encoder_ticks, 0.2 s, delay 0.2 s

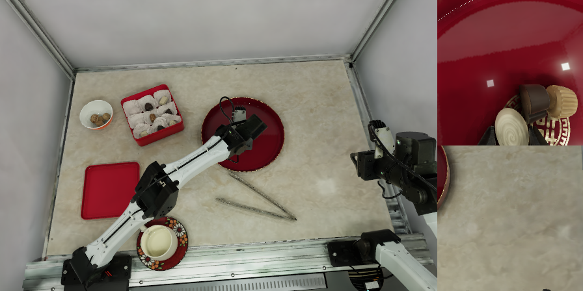R joints 5 50 51 -52 -1 0, 245 -377 207, 62 6 -78, 9 -100 -1, 44. L joints -54 157 142 -49 -23 -39, 417 -55 18, 54 -9 -84, -16 -99 0, 27. Camera -10 37 927, 40 -2 -92, -6 -100 0
2099,2612,2623,1455,2042,2047,44,1435,3838,3663,1485,1792,1603,27

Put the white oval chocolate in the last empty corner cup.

2099,2612,2623,1455,2042,2047,44,1434,3837,3665,1482,1797,1603,23
